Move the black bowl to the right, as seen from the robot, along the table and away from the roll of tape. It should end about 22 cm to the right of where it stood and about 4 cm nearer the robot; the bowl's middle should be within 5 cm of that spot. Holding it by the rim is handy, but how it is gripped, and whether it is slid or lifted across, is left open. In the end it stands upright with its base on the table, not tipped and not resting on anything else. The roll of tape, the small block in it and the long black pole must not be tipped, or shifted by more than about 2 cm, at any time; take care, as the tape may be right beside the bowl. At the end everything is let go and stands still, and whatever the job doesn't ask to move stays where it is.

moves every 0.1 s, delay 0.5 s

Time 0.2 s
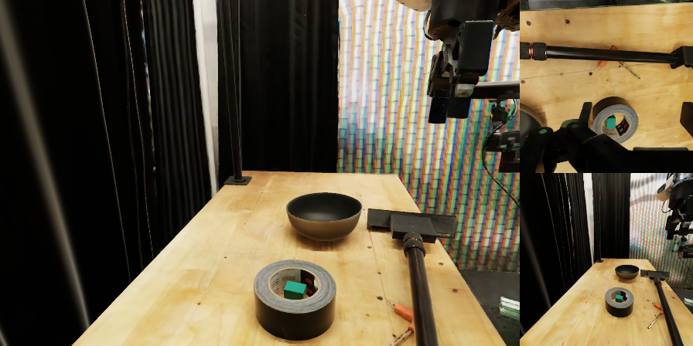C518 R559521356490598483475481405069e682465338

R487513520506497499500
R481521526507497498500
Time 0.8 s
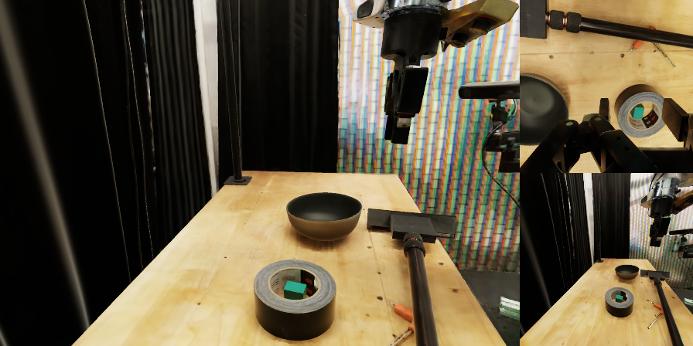C518 R548530371494600495481494402050e668456340

R488518514504498498500
R490515511504498499500
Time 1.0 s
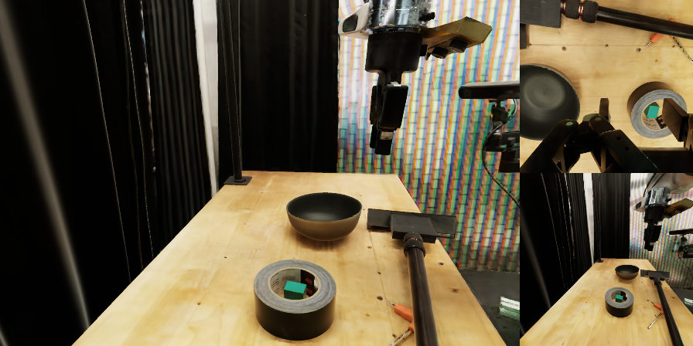C518 R546533373496600497481496402050e665455341

R491518514505497499500
R486530519507497498500
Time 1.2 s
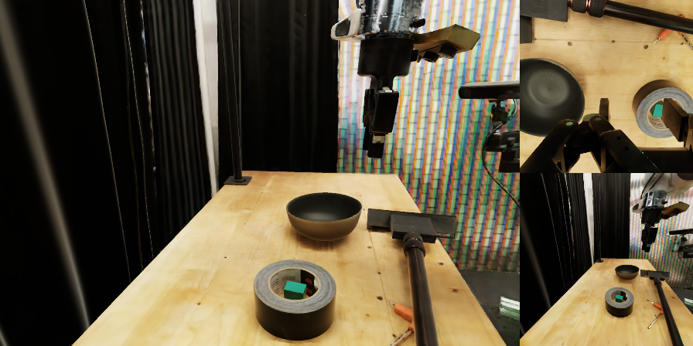C518 R544536376496600501484500401050e661453342

R489521512504499499500
R492516509504499499500
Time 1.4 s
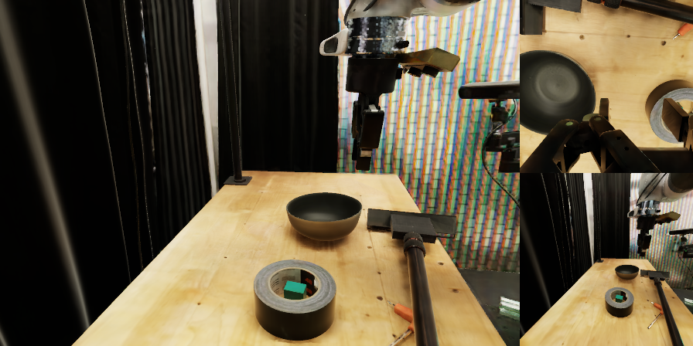C518 R541542380498600504485504401050e657452342

R495516509505498499500
R493524511505497499500
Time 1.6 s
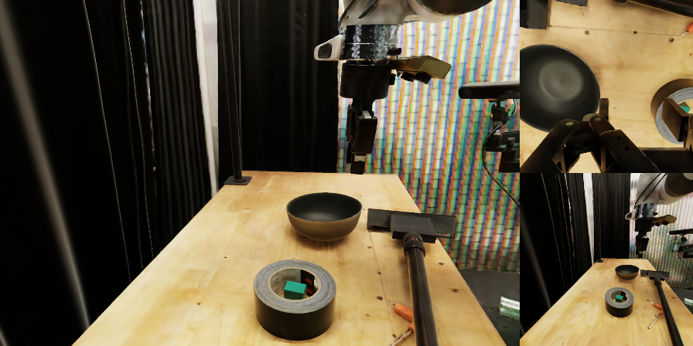C518 R540544383498600508487507401050e652451343

R492522510504498499500
R495512507503499499500
